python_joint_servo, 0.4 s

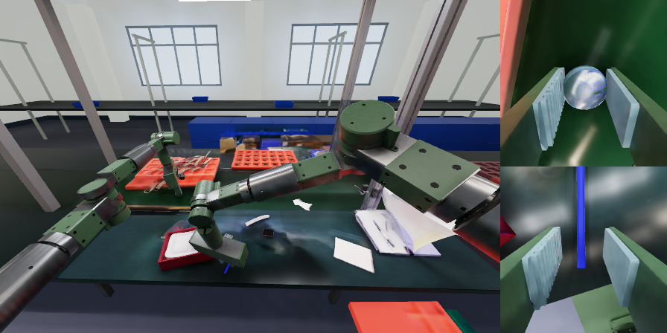R joints 15 120 -26 -65 101 72 112, 478 77 38, 27 -10 -96, -34 -94 0, 32. L joints -2 90 -9 -5 -86 89 62, 816 361 65, 6 -9 -99, -92 -40 -1, 31. Torso joints 572. Base. Camera 133 -3 579, 88 1 -48, 1 -100 0
right.servo_j([0.268, 2.086, -0.450, -1.139, 1.766, 1.265, 1.947])
right.gripper.move(0.032)
left.servo_j([-0.029, 1.571, -0.161, -0.081, -1.499, 1.550, 1.079])
left.gripper.move(0.031)
torso.move(0.572)
base.move(0.000, 0.000, 0.000)

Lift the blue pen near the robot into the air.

right.servo_j([0.197, 2.078, -0.424, -1.140, 1.678, 1.289, 1.961])
right.gripper.move(0.026)
left.gripper.move(0.000)
base.move(0.000, 0.000, -0.001)
